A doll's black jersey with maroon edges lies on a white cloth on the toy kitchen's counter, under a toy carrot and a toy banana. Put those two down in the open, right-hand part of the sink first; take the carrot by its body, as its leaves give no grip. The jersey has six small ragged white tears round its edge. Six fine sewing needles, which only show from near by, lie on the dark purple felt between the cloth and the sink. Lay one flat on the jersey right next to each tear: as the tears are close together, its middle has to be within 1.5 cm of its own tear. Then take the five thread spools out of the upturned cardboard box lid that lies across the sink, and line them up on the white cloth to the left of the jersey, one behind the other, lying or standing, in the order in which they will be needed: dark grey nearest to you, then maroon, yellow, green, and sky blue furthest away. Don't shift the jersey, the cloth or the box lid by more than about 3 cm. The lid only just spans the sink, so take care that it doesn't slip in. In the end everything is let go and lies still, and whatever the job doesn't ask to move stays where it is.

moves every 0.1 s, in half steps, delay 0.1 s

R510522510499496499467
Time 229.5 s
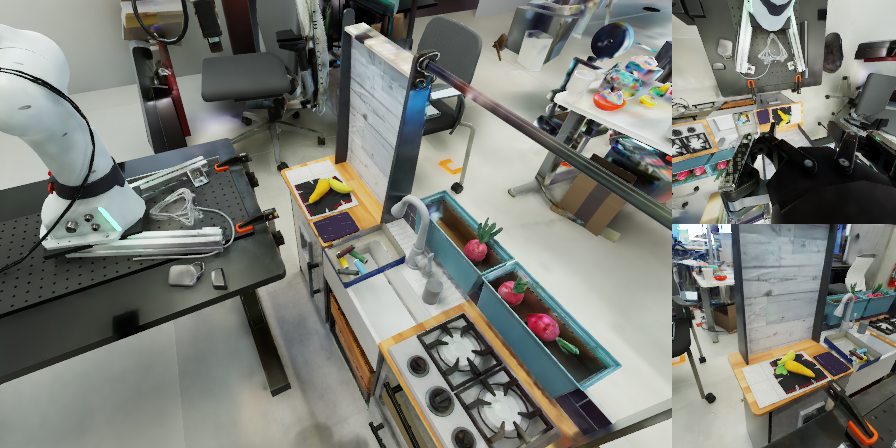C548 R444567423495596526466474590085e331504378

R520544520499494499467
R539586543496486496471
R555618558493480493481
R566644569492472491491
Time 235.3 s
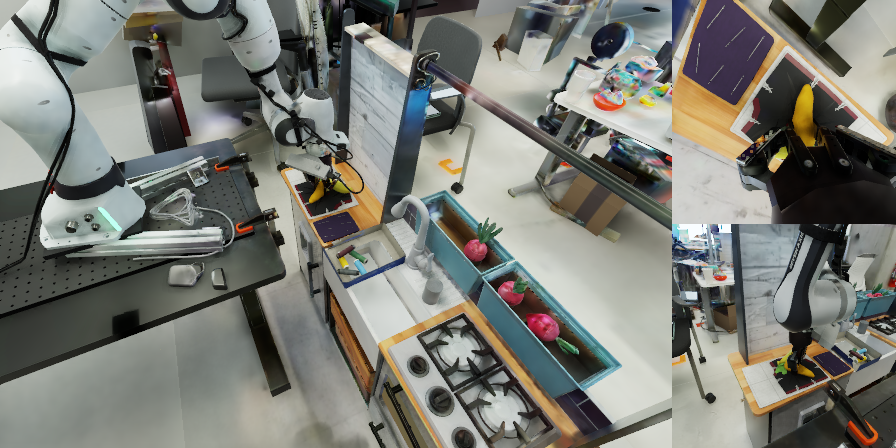C548 R489704469500600500411500546030e431545440

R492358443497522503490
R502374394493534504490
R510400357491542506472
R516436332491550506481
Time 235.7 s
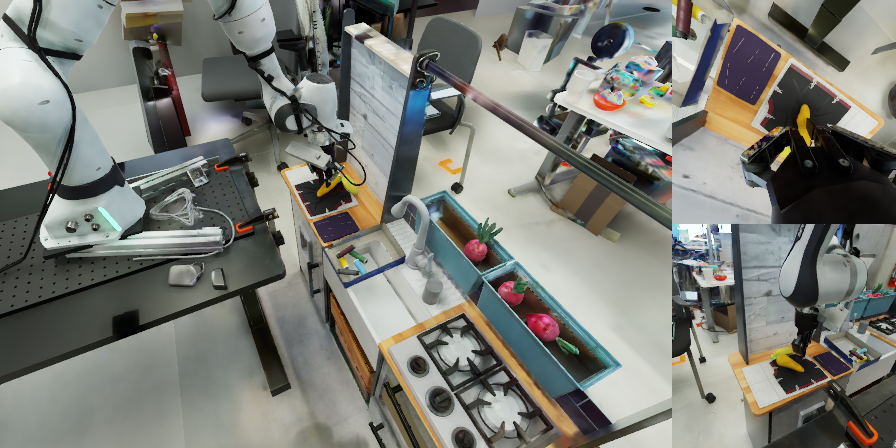C548 R493691463502600500417502556014e428536437

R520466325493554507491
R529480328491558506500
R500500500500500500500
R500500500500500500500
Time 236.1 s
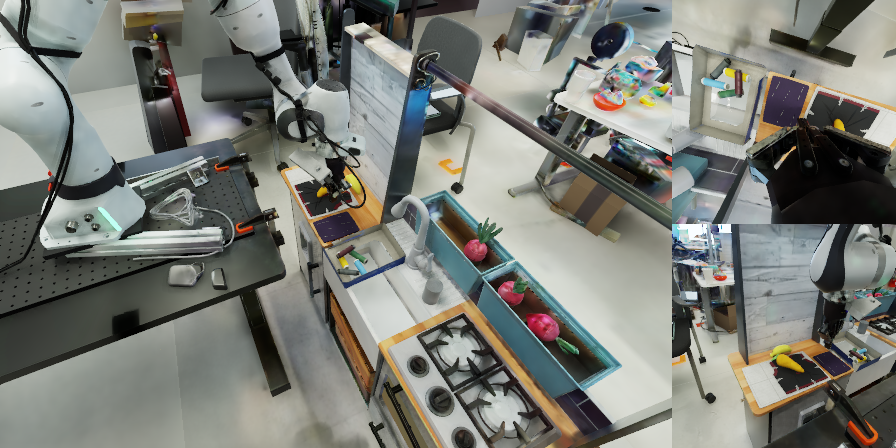C548 R499686439501600495434504575000e429532430

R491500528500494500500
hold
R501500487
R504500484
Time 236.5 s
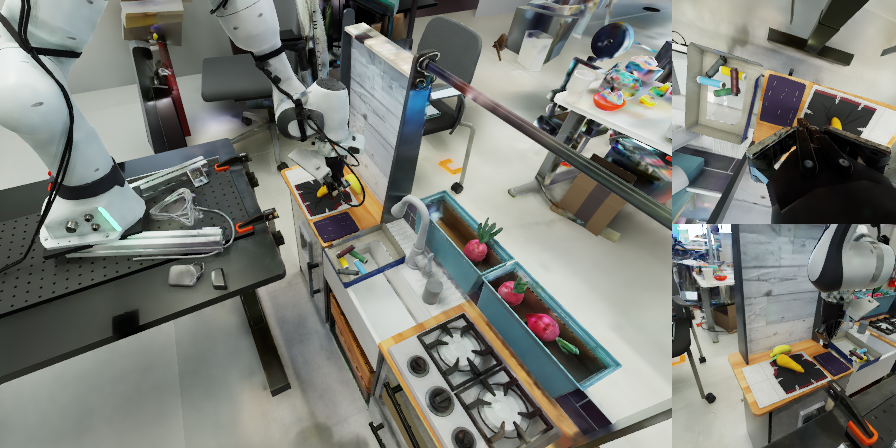C548 R498687442500600496434503575000e429532430

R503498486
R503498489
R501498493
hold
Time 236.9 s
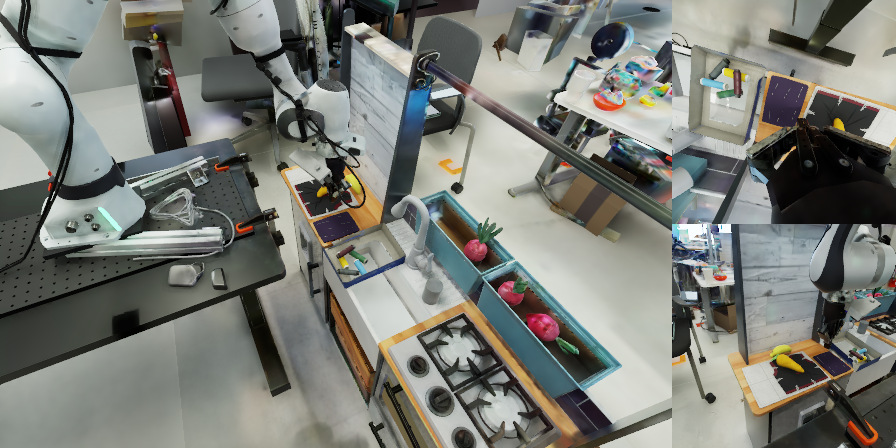C548 R499687441501600496434504575000e429532430

hold
hold
hold
R500472503
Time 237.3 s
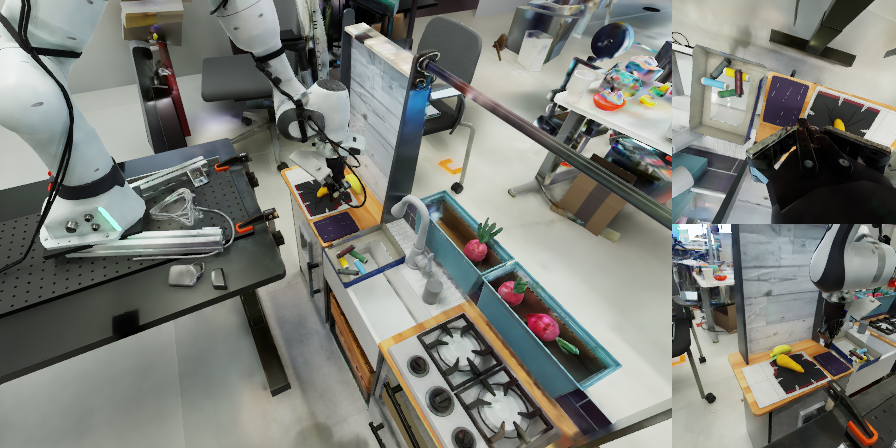C548 R499687441501600495433504574000e429531430

R499446507
R498430552499498496540
R491418596497494494540
R480434639494494494540
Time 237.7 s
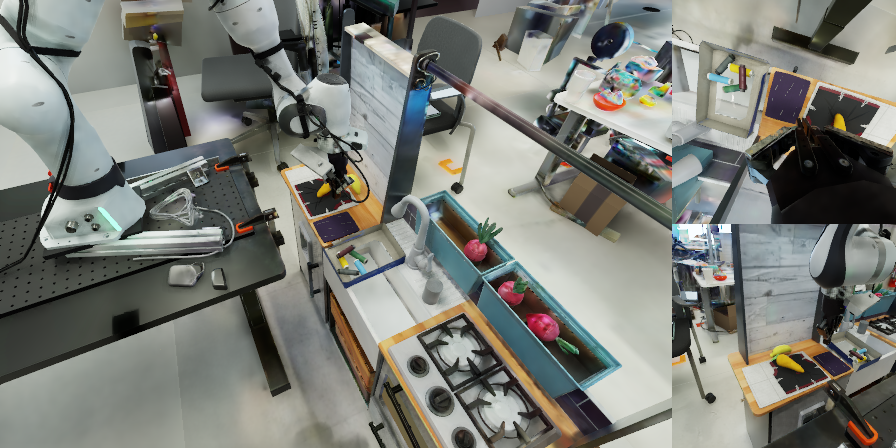C548 R502682443504600495433506574008e427530431

R473456663493492496540
R478484657492494497538
R488506641490496499529
R501528589492498500520
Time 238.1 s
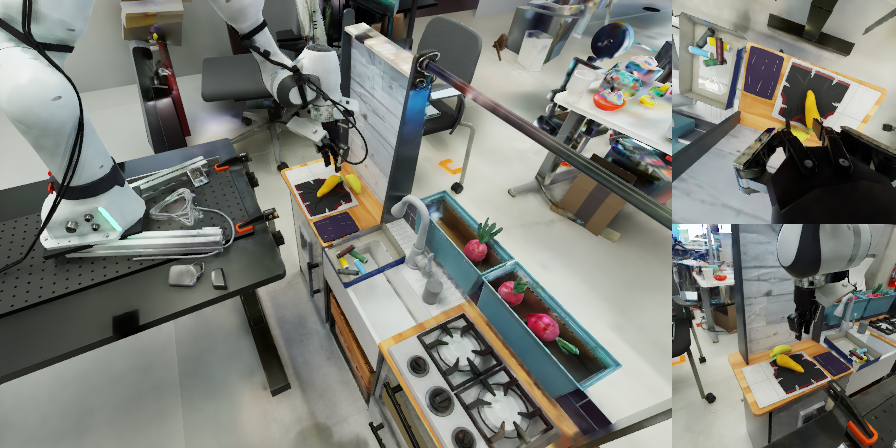C548 R498676468509599494430510571045e419528440

R511546548493500501511
R514540511494500503500
R514528497494500503500
R510512499
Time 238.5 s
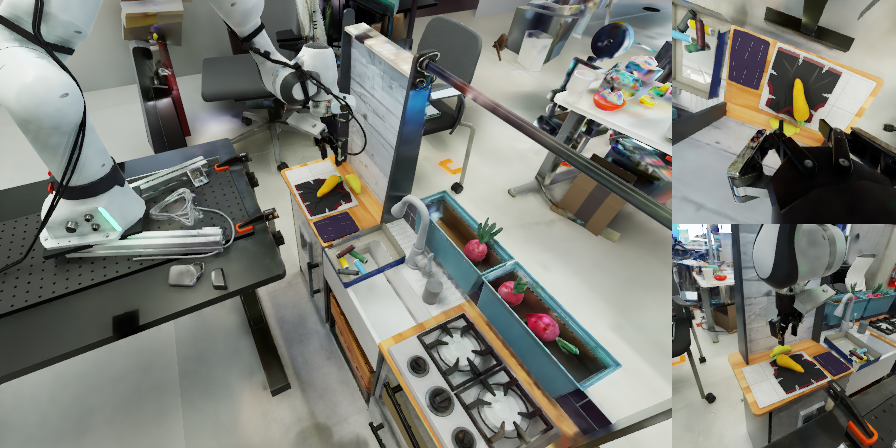C548 R498680477510599492430513570061e418533446

R506502503
R501498504
hold
hold
